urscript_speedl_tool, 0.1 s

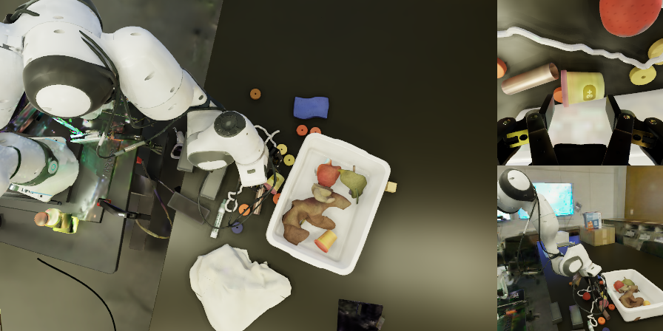R 66 1074 130, 32 91 -25, 61 -1 79, 62. Camera 1139, 0 99 16, 100 0 0

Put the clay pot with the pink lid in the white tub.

speedl(in_tool([0.000, -0.007, -0.003, 0.00, 0.00, 0.00]), a=5)
rq_move(74)
